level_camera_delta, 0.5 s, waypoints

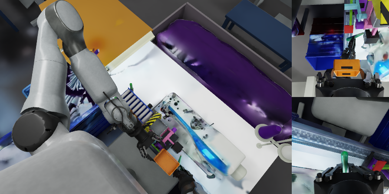R 171 1052 8, -1 89 46, -92 -19 34, 14. L 61 866 48, 59 61 -53, 70 -5 71, 68. Camera 1086, 0 94 34, 100 0 0

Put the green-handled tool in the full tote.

R470490420521450537486 L506518494485495494459
